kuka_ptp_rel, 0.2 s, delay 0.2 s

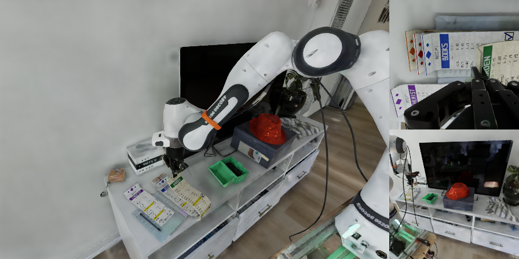R joints 21 45 20 -100 -21 144 -62, 419 -503 127, 3 2 -100, -41 91 1, 2. Camera 644 51 731, -42 -74 -53, -89 46 5

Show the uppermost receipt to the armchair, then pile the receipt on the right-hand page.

PTP_REL {A1 0.87, A2 4.77, A3 -0.59, A4 5.95, A5 0.00, A6 -1.11, A7 -0.90}
GRIP(0.0)
